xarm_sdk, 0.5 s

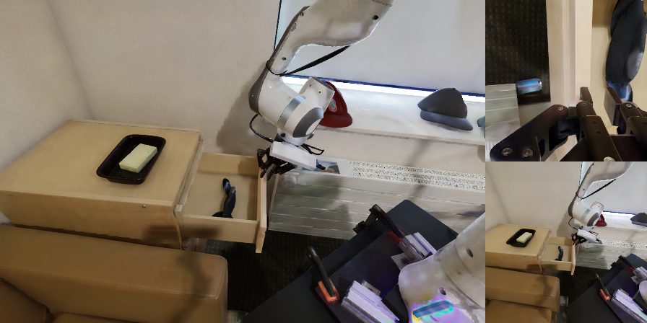R 503 2 -24, 16 26 -95, 60 74 30, 22. Camera 76 408 525, 62 -44 -65, -54 -84 6
arm.set_servo_cartesian([503.0, 1.7, -24.5, 162.4, -1.9, 141.5])
arm.set_gripper_position(205)

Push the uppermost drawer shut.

arm.set_servo_cartesian([484.6, -36.7, -49.2, 147.6, -0.8, 156.4])
arm.set_gripper_position(0)
